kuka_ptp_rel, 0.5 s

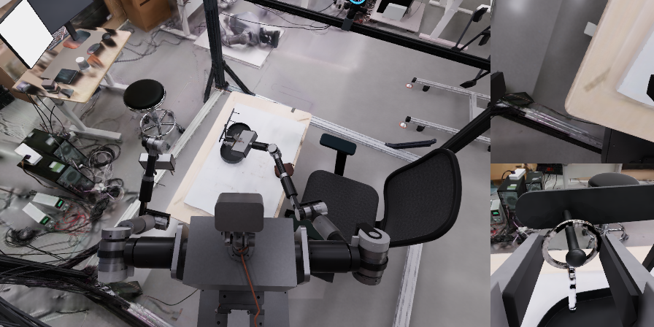R joints 138 -104 -97 -35 63 50 -80, 679 112 178, 40 85 -35, 90 -43 1, 29. L joints -111 -86 103 -110 -10 132 -17, 466 428 173, -2 2 -100, 1 -100 -2, 82. Camera -142 -20 1408, 48 2 -88, 2 -100 -1

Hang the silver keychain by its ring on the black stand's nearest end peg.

R: PTP_REL {A1 0.08, A2 -0.05, A3 0.10, A4 0.22, A5 -0.05, A6 0.08, A7 0.24}
R: GRIP(28.1)
